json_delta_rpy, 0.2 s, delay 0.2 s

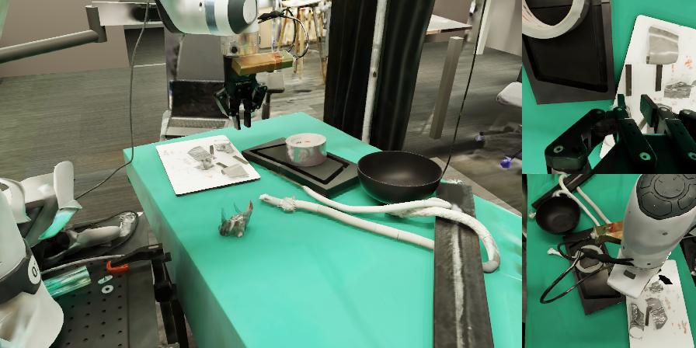R 440 430 94, 1 -4 -100, -95 -32 0, 21. Camera 260 -487 493, 21 84 -50, 97 -24 0

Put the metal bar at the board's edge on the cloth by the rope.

{"arm": {"position": {"x": -1.0, "y": 0.0, "z": -0.2}, "rotation": {"roll": -0.2, "pitch": 0.0, "yaw": 0.0}}}
